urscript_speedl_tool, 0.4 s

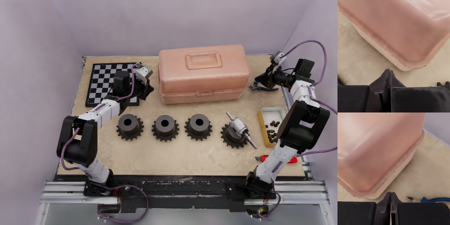R 393 824 616, -64 38 67, 72 0 69, 0. L -104 839 577, 65 41 64, 72 -6 -69, 0. Camera 977, -2 88 47, 100 3 0

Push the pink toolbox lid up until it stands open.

speedl(in_tool([0.035, -0.098, 0.067, 0.32, 0.10, 0.10]), a=5) # right
rq_move(254) # right
speedl(in_tool([0.038, 0.075, 0.043, -0.23, 0.09, 0.03]), a=5) # left
rq_move(255) # left
